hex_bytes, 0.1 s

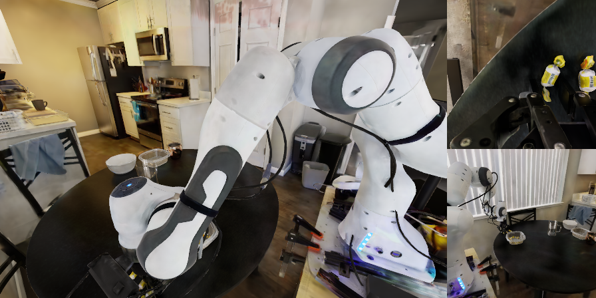R -191 562 302, 1 100 0, -82 0 57, 27. Camera 578, 0 41 91, 100 0 0

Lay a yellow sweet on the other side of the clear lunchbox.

7C37EA73F7F88017F5AD8
